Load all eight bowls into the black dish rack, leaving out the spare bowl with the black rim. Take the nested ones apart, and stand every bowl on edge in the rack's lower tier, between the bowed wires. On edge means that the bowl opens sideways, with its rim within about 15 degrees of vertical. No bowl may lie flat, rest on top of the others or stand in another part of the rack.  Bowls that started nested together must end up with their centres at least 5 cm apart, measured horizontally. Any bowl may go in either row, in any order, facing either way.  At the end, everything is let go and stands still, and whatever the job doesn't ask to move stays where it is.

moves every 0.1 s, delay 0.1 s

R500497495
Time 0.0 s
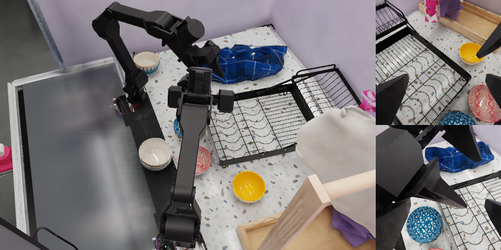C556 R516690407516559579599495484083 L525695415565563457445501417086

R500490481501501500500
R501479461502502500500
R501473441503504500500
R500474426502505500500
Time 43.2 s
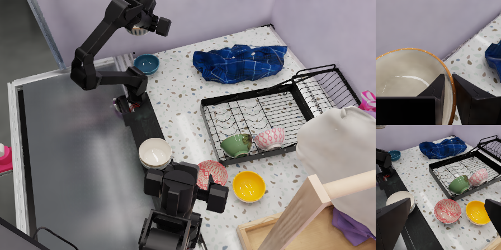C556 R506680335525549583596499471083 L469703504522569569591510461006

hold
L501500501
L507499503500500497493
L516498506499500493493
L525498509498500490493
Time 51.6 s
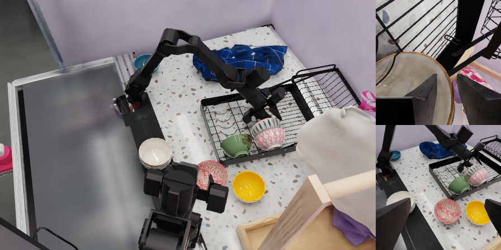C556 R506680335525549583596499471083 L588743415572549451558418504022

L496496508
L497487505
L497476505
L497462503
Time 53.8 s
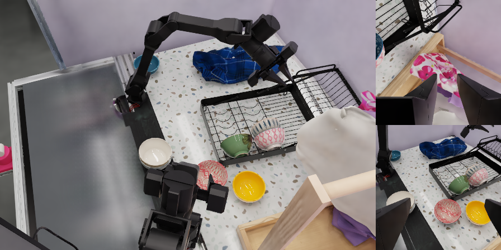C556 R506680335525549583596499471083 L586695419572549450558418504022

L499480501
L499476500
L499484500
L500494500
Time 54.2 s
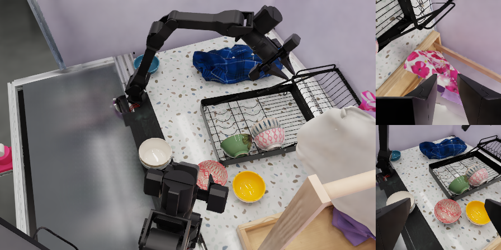C556 R506680335525549583596499471083 L585687419572548450557418504022

hold
hold
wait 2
L500502505501499500500
L498508522505497501500
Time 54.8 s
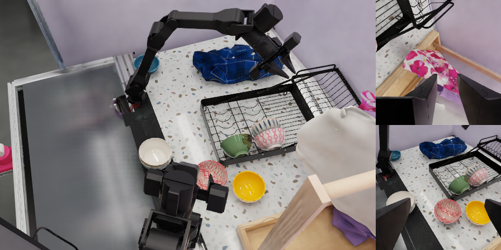C556 R506680335525549583596499471083 L585687419572549450558418504022

L495518545510493504500
L489527568515490506500
L479536585519489509500
L465541596521488512500
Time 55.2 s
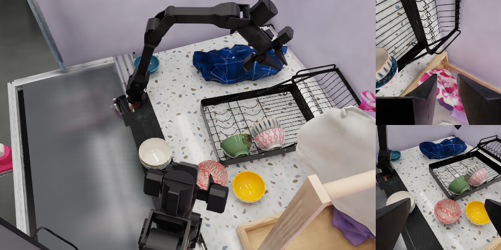C556 R506680335525549583596499471083 L582695439573559465562422497022

L449545602522488516500
L432548601522489521500
L415549595521491525500
L401547582518494527500
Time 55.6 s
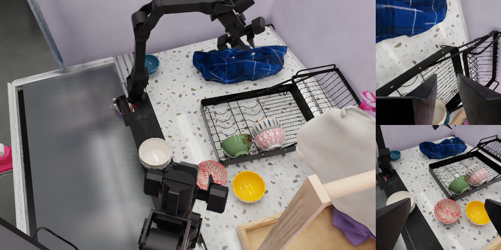C556 R506680335525549583596499471083 L560713479559581496580441486022

L392546566513496529500
L387543547508497530500
L389538529504499529500
L395533513500500527500
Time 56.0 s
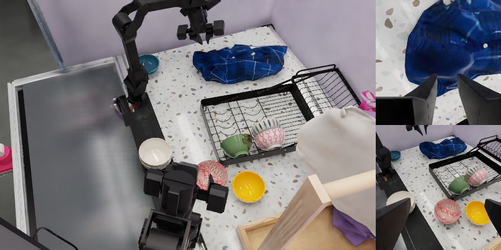C556 R506680335525549583596499471083 L517730504524596512596478483022

L406527500497501524500
L420522491494502520500
L437517487494502516500
L455511487494502512500
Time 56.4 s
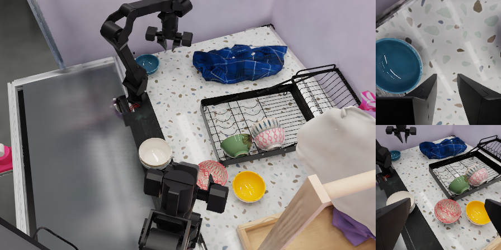C556 R506680335525549583596499471083 L481739504495600508598507480022

L474506491496501507500
L489502496
L497501499
hold
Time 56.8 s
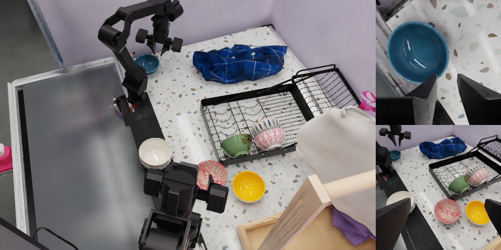C556 R506680335525549583596499471083 L472742501487599503597514479022

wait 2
L500506501
L500512503
L500515503
L500511503
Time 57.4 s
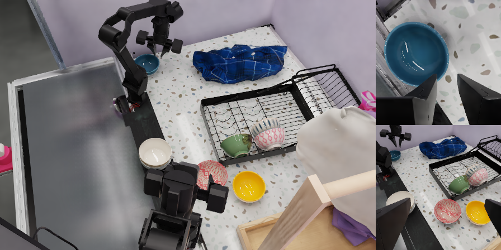C556 R506680335525549583596499471083 L472744502487599503597514479022

L500511502
L499513503
L499515503
L500512502
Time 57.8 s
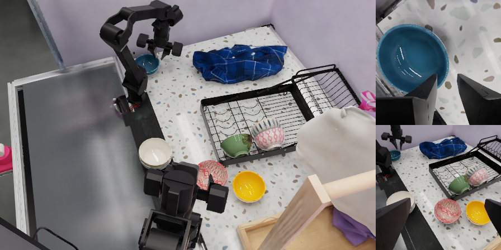C556 R506680335525549583596499471083 L472749503487599503597514479022

L500511502
L499512502
L498514502
L498514501
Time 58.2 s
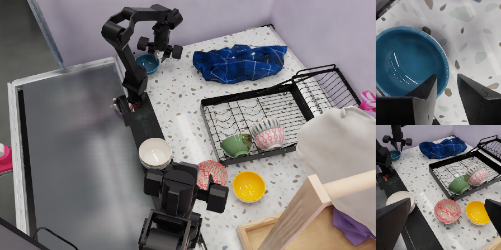C556 R506680335525549583596499471083 L471754504487599503597514479022

L498513501
L498513502
L498511501
L499509501
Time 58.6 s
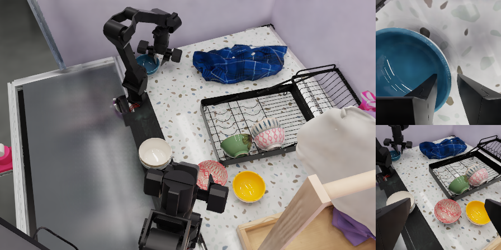C556 R506680335525549583596499471083 L471759504487599503597514479022

L499505500501500501478
L499502500501500501477
L500501500500500500491
hold
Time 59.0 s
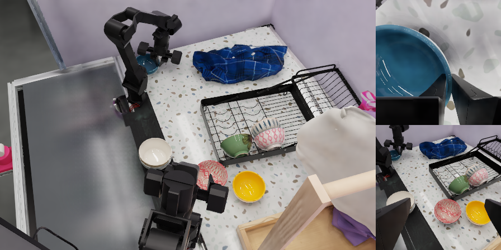C556 R506680335525549583596499471083 L470761504486599504597515478004

hold
hold
L500496499
L499492499
L500486500
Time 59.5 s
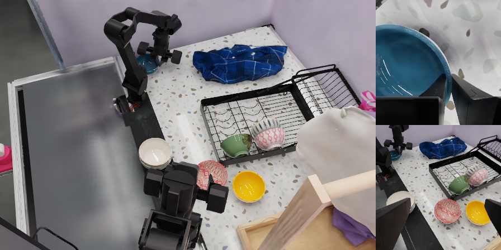C556 R506680335525549583596499471083 L470760504486599504597514479004

L499483499
L499475499
L498469498
L499457498
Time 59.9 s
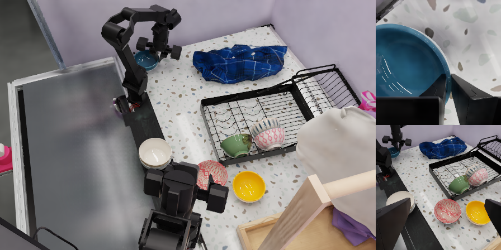C556 R506680335525549583596499471083 L470753504486599504597514479004

L498450497
L498446497505500498496
L497447496510500496496
L497458496514500493496
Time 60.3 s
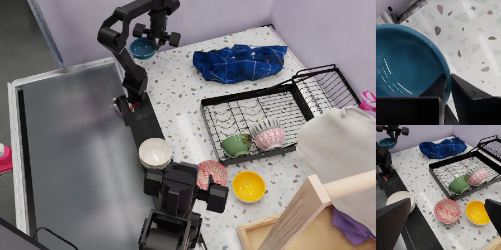C556 R506680335525549583596499471083 L470733503488599507597513479004

L496469495516499492496
L497474495517500492496
L497474496517500492496
L498484498510500496496
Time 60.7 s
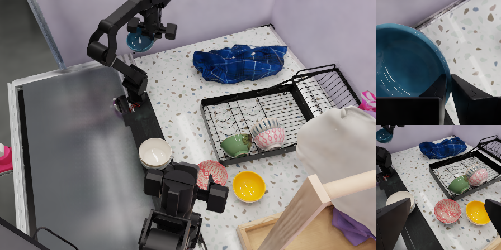C556 R506680335525549583596499471083 L469721501499596529598507482004

L499494499504499498496
L500499500
hold
hold
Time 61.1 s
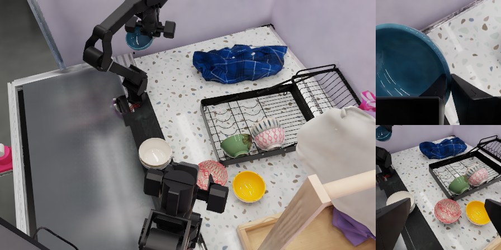C556 R506680335525549583596499471083 L468718501501594534598505482004

hold
L501500500500501500496
L505500499500505501496
L510501497499510502496
L515503496499515503496
L519504494499519503496
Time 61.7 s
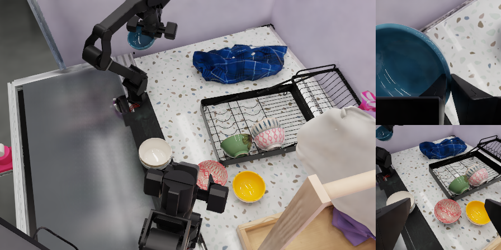C556 R506680335525549583596499471083 L471718500503594534596507474004

L524506491499523504496
L527507487499527505496
L530507483499531506496
L532508479499534506496
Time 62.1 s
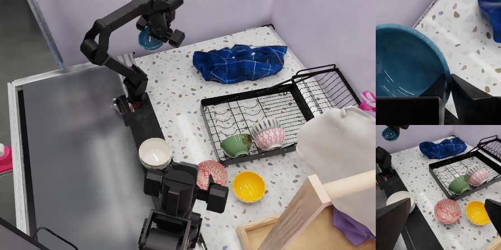C556 R506680335525549583596499471083 L480720496508595531582511443004

L532509474499536506496
L531509469500538507496
L530510464501540507496
L528510459501542507496
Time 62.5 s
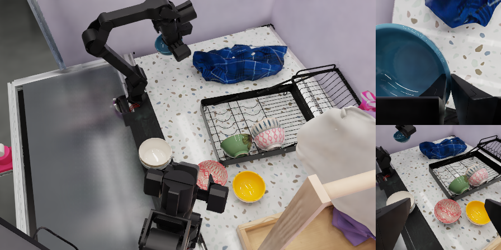C556 R506680335525549583596499471083 L492724486515596524542516411004

L524511455501543507496
L520511452502544506496
L515512449503545506496
L510512447503545506496
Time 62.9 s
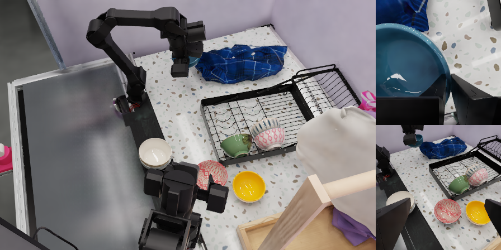C556 R506680335525549583596499471083 L500728468518597516482519403004

L504512446503544506496
L499512447504542505496
L494511449504541505496
L489511451504540505496
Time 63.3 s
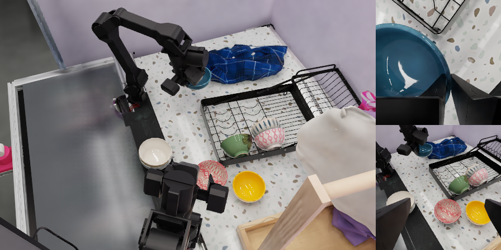C556 R506680335525549583596499471083 L501732448518598509429519432004

L485511454504538504496
L482511458504536503496
L480510463503533503496
L480509468503529502496
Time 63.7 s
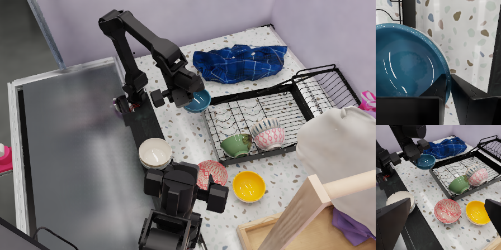C556 R506680335525549583596499471083 L496736431517599504404517478004

L480508473503526502496
L482507478503522502496
L485505484502517501496
L489504488501513501496
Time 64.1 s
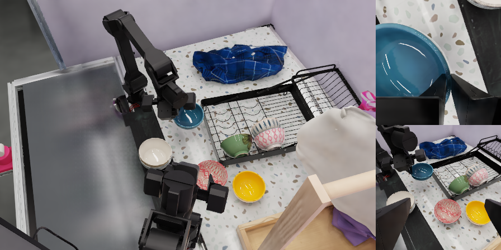C556 R506680335525549583596499471083 L489739421515599502402515512004

L494503493501508501496
L497502498501503500496
hold
hold
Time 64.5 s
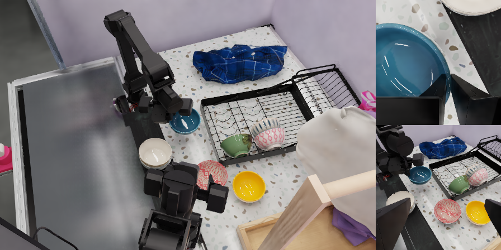C556 R506680335525549583596499471083 L486740419514599502403514522004

hold
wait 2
L500506500
L501511499
L501515499499500499496
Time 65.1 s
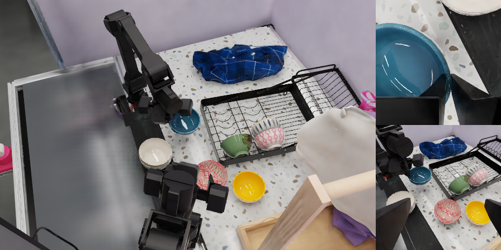C556 R506680335525549583596499471083 L486741419515599502403514522004

L500513500
L500513500
L500514500
L501515499
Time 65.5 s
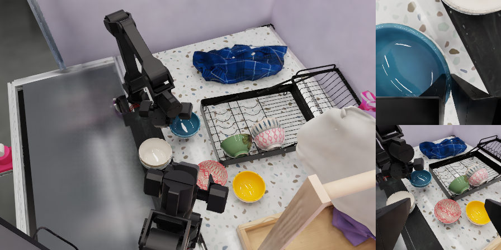C556 R506680335525549583596499471083 L487747419516599501403515521004

L500514499499500500496
L500513500
L500514500
L500514499
